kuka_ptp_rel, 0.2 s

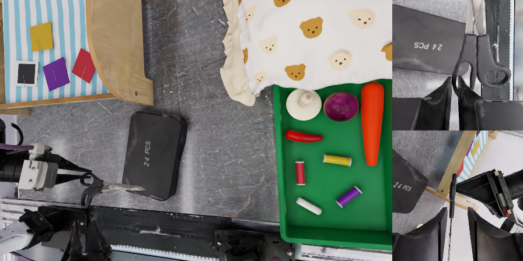R joints 97 69 57 -28 40 -68, 93 19 256, 55 67 -49, 23 45 86, 29. L joints -35 86 78 -60 43 40, 199 49 214, -16 -73 -67, -97 -1 25, 7. Camera 301 -349 675, -1 29 -96, 1 -96 -29

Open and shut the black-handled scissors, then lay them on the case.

R: PTP_REL {A1 0.00, A2 -0.18, A3 -0.08, A4 -0.01, A5 -0.17, A6 -0.28}
R: GRIP(28.6)
L: PTP_REL {A1 -0.09, A2 0.15, A3 0.09, A4 -0.14, A5 -0.14, A6 0.04}
L: GRIP(0.0)
